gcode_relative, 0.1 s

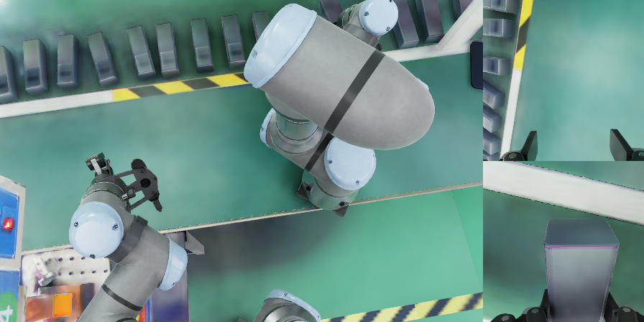R 158 -659 102, 25 -45 -86, 69 70 -17, 50. L 457 0 205, 42 -33 -84, -66 52 -54, 70. Camera 107 63 1045, 12 -25 -96, -90 -44 0

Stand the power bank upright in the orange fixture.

T1 G91 G1 X18.9 Y23.3 Z1.5 A-0.2 B0.8 C3.9 S8.7
T2 G91 G1 X0.0 Y0.0 Z0.0 A0.0 B0.0 C0.0 S70.2
